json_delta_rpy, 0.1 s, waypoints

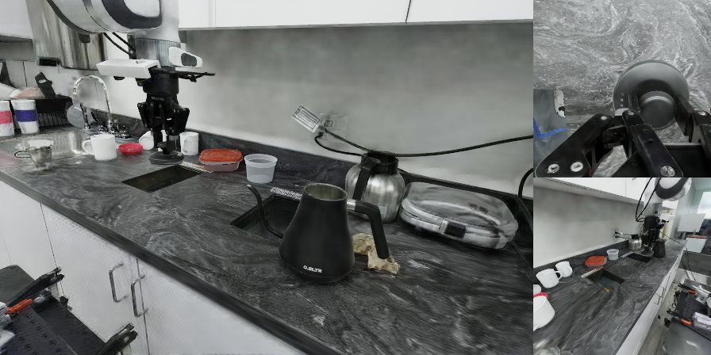R 422 23 187, -1 0 -100, -4 100 0, 37. Camera 13 -492 352, 81 47 -35, 52 -85 6

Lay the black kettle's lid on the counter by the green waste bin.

{"arm": {"position": {"x": -8.9, "y": 58.8, "z": -7.6}, "rotation": {"roll": -0.6, "pitch": -1.2, "yaw": -1.3}, "grip": 0.00}}
